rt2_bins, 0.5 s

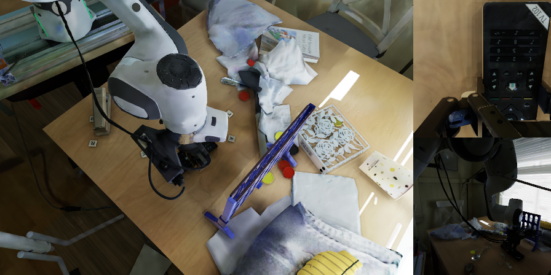R 595 67 15, 0 0 -100, -100 -9 0, 55. Camera 844 -68 676, -37 28 -89, 58 81 2

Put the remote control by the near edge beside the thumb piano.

0 118 131 158 127 128 122 213
